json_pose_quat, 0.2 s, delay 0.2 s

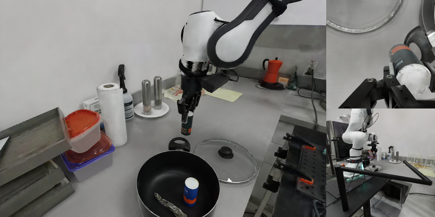R 516 188 197, 1 4 -100, -4 100 4, 41. Camera 246 656 523, 56 -68 -48, -77 -64 1
{"arm": {"position": [0.516, 0.188, 0.197], "rotation": [0.004, -0.019, 1.000, 0.019], "gripper": 0.041}}

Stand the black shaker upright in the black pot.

{"arm": {"position": [0.491, 0.236, 0.217], "rotation": [0.000, -0.012, 1.000, 0.001], "gripper": 0.001}}
